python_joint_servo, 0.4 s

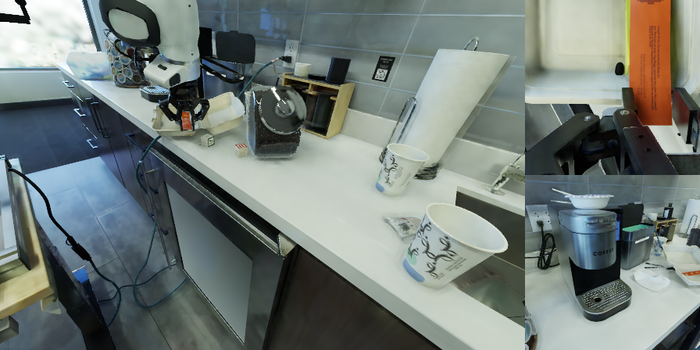R joints -18 7 -2 -134 30 141 72, 503 -126 54, 14 29 -95, 90 -44 -1, 31. Camera 202 -706 298, 64 54 -55, 68 -72 9
arm.servo_j([-0.320, 0.127, -0.028, -2.345, 0.531, 2.456, 1.251])
arm.gripper.move(0.031)

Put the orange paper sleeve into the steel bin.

arm.servo_j([-0.316, 0.104, -0.033, -2.351, 0.512, 2.446, 1.270])
arm.gripper.move(0.000)
